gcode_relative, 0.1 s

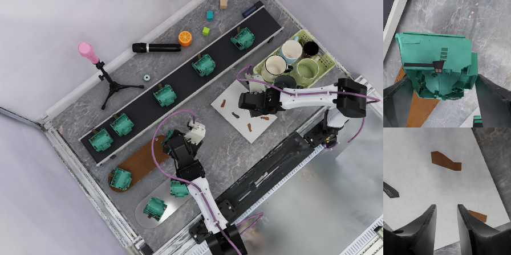R 244 -113 48, 33 -14 -93, -38 -92 1, 23. L 316 233 118, 56 -29 -78, -78 -49 -38, 65. Camera 138 300 1402, 15 -12 -98, -62 -78 0

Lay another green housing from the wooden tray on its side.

T1 G91 G1 X0.0 Y0.0 Z0.0 A0.0 B0.0 C0.0 S24.2
T2 G91 G1 X-1.8 Y-11.5 Z-2.5 A-2.5 B-1.4 C2.0 S45.4
